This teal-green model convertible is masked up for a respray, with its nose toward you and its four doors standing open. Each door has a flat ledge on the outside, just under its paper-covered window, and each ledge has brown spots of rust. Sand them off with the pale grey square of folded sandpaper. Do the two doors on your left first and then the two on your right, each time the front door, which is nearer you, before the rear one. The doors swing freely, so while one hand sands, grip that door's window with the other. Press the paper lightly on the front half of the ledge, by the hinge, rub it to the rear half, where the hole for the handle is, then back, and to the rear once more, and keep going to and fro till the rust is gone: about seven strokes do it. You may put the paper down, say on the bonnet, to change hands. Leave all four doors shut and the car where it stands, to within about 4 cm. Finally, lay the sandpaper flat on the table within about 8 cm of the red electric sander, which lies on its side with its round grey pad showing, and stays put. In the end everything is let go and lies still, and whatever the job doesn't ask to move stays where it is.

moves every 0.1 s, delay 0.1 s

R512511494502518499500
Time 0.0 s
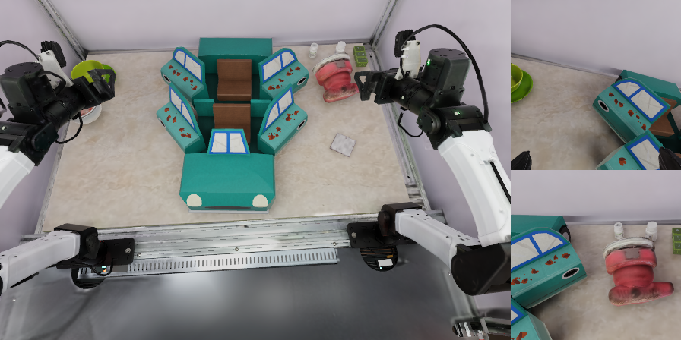C565 R572634376470543585595516525095 L404634374513538592594466501095

R524522488504536499500
R519537480503542499500
R517539478505543501500
R515544481504542500500
R514552481502541500500
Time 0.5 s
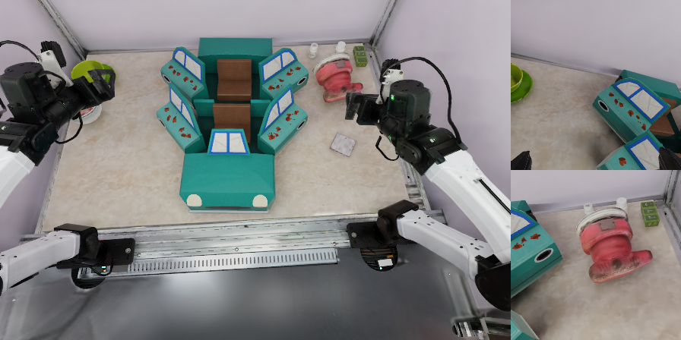C565 R570652367498547588599511497095 L404634374513538592594466501095

R511552479502539500500
R509552477503538501500
R504546479504535501500
R500542481504533501500
R497539488505526501500
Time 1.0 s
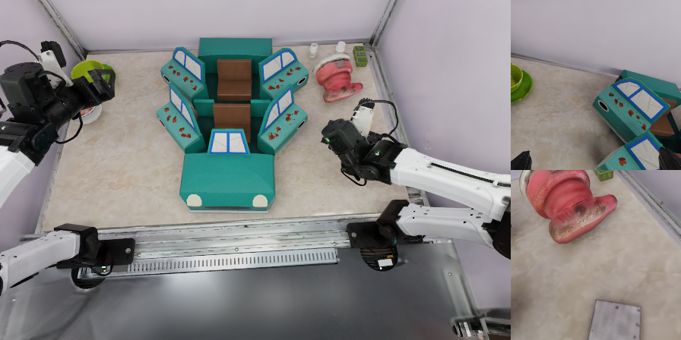C565 R565676359528553580593504464095 L404634374513538592594466501095

R491535494506519502500
R501534495505511499500
R509536493502506494500
R511522496503503494500
R510510497504502494500
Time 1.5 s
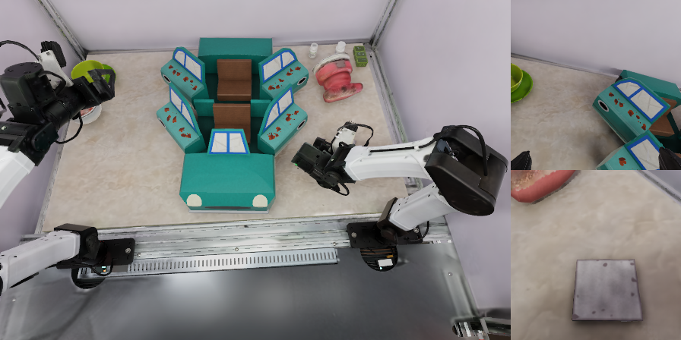C565 R564694355540555573588499453095 L404634374513538592594466501095

R506497500505502497500
R504493501506502497500
R506493501505502496500
R506493501505501496500
R506494500503501496500
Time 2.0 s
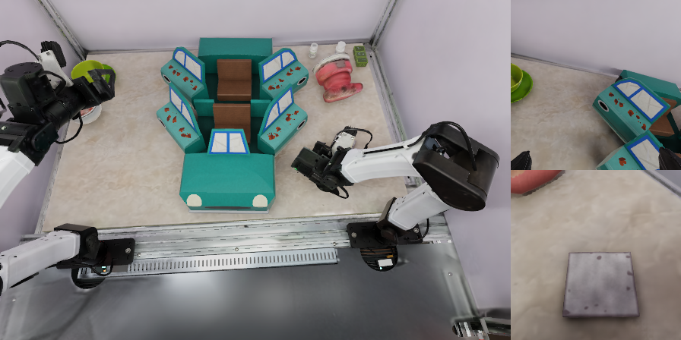C565 R564694355540553574588500452095 L404634374513538592594466501095

R505496500502501496500
R504498499
R503500499
R502501499
R501501499
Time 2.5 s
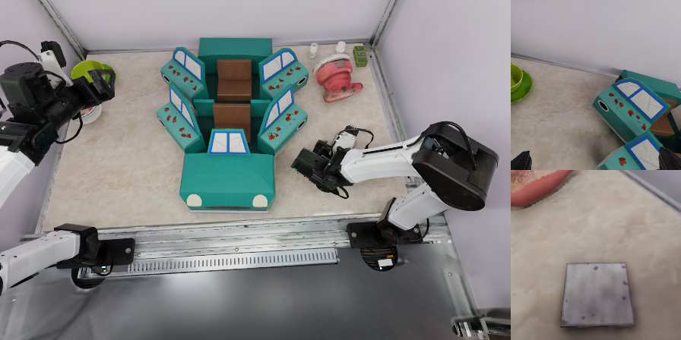C565 R565693355542550576587500452095 L404634374513538592594466501095

hold
hold
hold
hold
R498504519501497503500
R496506537503494504500
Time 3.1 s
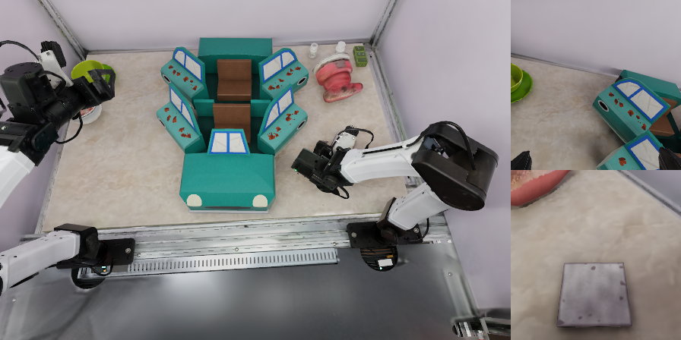C565 R566693355542550576588498452095 L404634374513538592594466501095

R502512541503496504500
R505516538502498504500
R500518526501497504500
R498519517501497505500
R498520508500497503500
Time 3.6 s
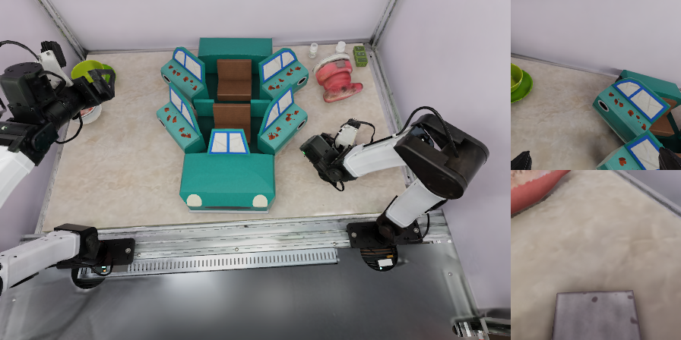C565 R571699365545549575586498450095 L404634374513538592594466501095

R499521502498498502500
R498515502498498502500
R497508503499499503500
R495502504500499504500
R496501504500499504500
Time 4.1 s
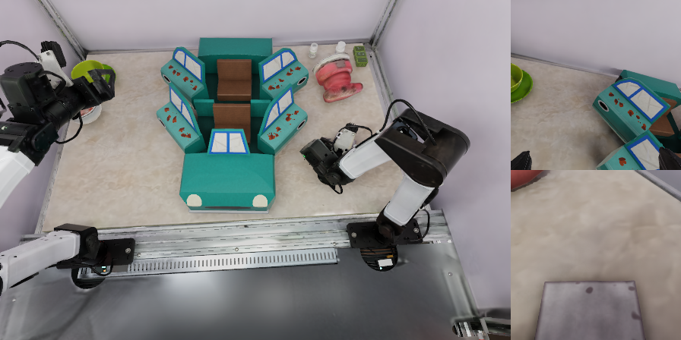C565 R572704365545549574587495450095 L404634374513538592594466501095

R496502504500498504500
R496502504500498504500
R496501504500499504500
R497501502
R498501501
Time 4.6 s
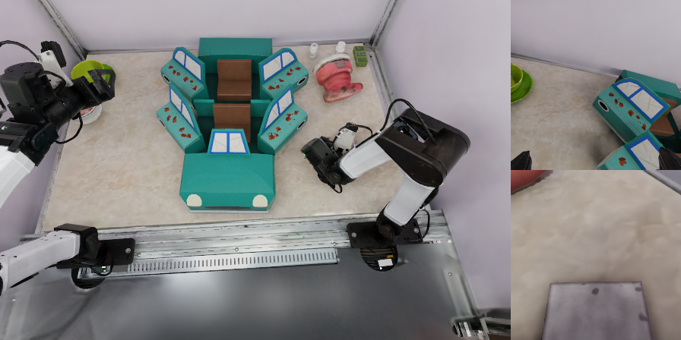C565 R571705366543550575587498451095 L404634374513538592594466501095

hold
hold
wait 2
R500504500
R500509500
R501509500500500499492
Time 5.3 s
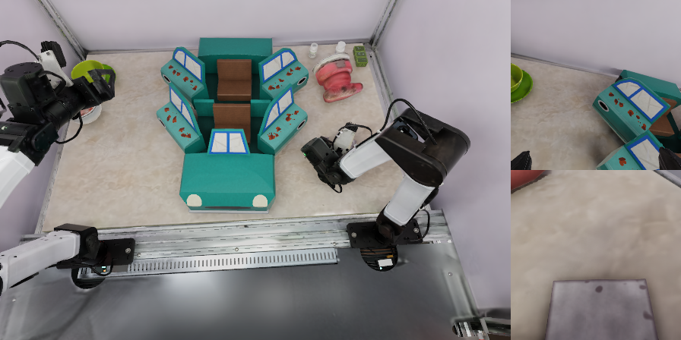C565 R570706366542551575587499451095 L404634374513538592594466501095

R501507499500500499492
R502505498499500499495
R503505497
R503505496
R503505496
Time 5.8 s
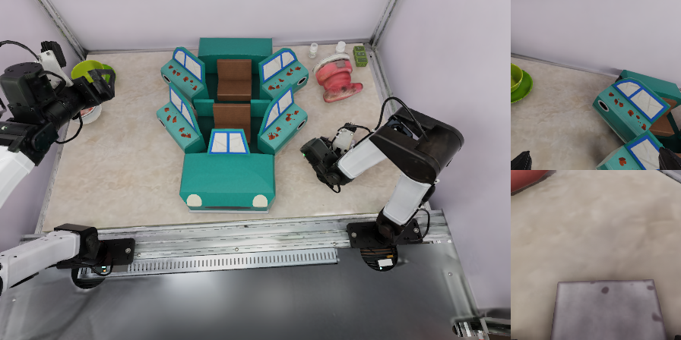C565 R570706367542550576587501451088 L404634374513538592594466501095

R503505496498500499469
R503505496498500499469
R502505496497499499481
R502505496497499499489
R502505496497499499489
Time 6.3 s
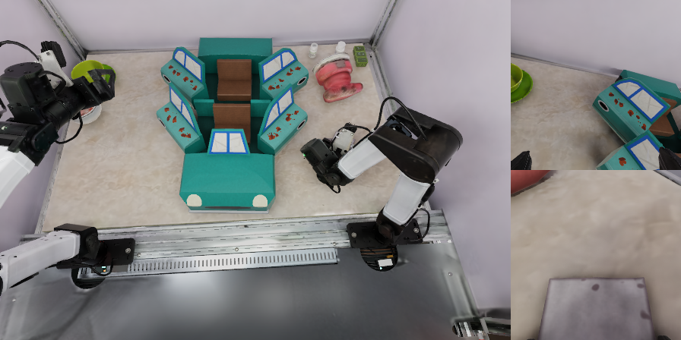C565 R570706367543549576587501451069 L404634374513538592594466501095

R501505496497499499489
R500480487493493495490
R498455477490487491490
R487439475493477492490
R472428483501471496490
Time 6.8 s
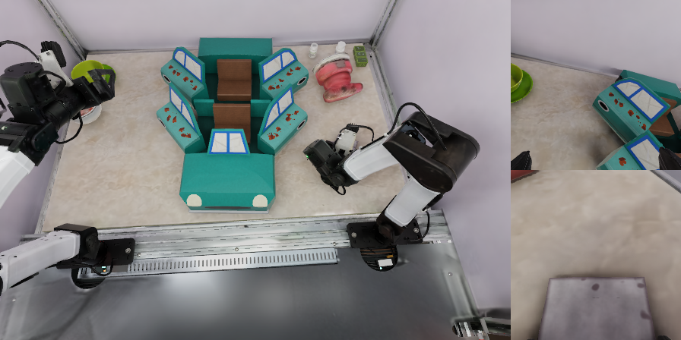C565 R570698362537554576591494459069 L404634374513538592594466501095

R465442484503466496490
R464456481502463493490
R463464478502462493490
R462463477504461495490
R459456479506461498490
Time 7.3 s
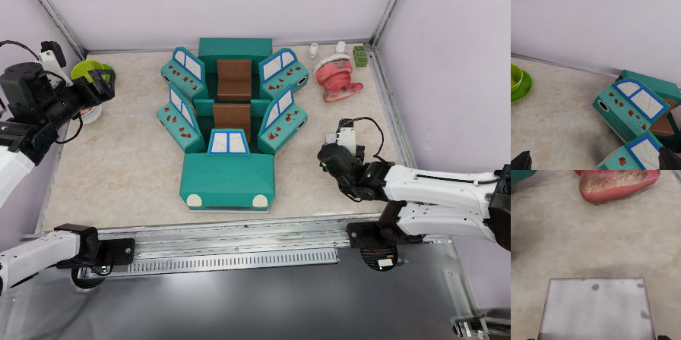C565 R558683353501553585600493504069 L404634374513538592594466501095

R457451479507461500490
R455448478509461501490
R452443476510461503490
R449443474510460505490
R449444472511460507490
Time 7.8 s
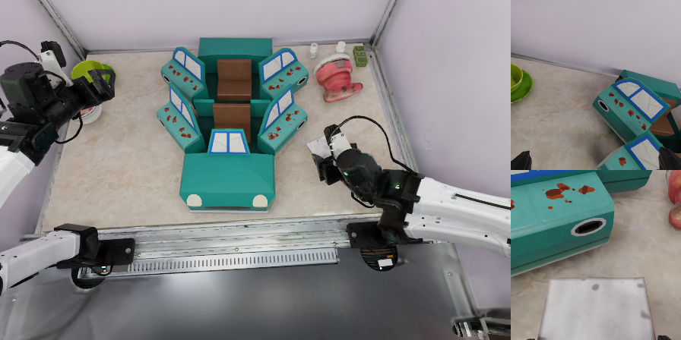C565 R544672343462552577587491549069 L404634374513538592594466501095

R451449470511460507490
R451451467511460508490
R450452467510459507490
R448452467510459507490
R444449473512461510490
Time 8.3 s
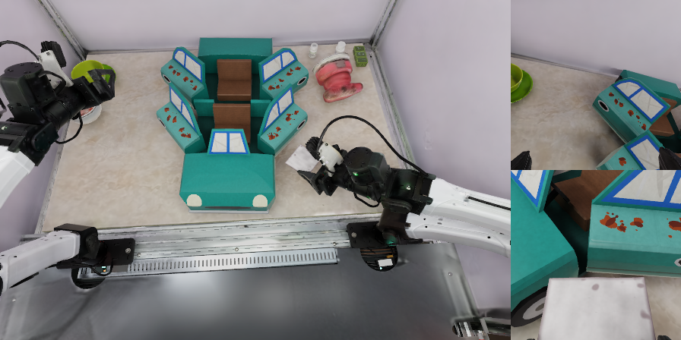C565 R530667331431552551554490583069 L404634374513538592594466501095

R440447478513463512490
R428450488513470515490 L520498485505515505500
R417448495514475518490 L539497469510530510500
R406456499513477518490 L550501457512539513500
R400462498512477518490 L556497454514543513500
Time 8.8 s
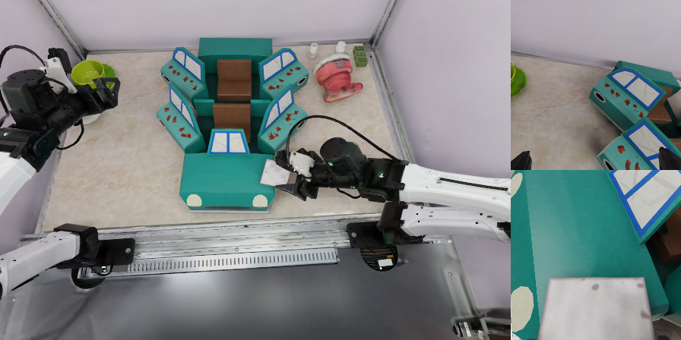C565 R509672324422558523520489597069 L409637367525538589595471486095

R406463502511479518490 L556499456514542513500
R412463505511481519490 L554505457512541513500
R432464507510489519490 L552507457512540513500
R449470507509496517490 L550507456512540512500
R474489501506498511490 L549510455511540512500
